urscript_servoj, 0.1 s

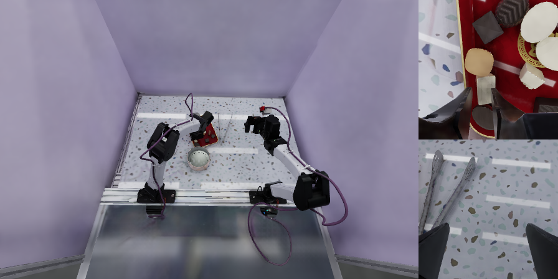R joints 11 69 41 6 0 4, 376 -227 182, 91 18 -38, 16 -98 -8, 88. L joints -35 118 84 -47 -27 -50, 356 114 34, 38 27 -88, 33 -93 -15, 22. Camera -177 48 959, 49 -3 -87, 0 -100 3
servoj([0.1907, 1.2079, 0.7148, 0.1046, 0.0053, 0.0754]) # right
rq_move(0) # right
servoj([-0.6109, 2.0536, 1.4709, -0.8126, -0.4658, -0.8751]) # left
rq_move(190) # left

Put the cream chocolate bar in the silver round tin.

servoj([-0.6148, 2.0940, 1.5008, -0.8131, -0.4629, -0.8898]) # left
rq_move(170) # left
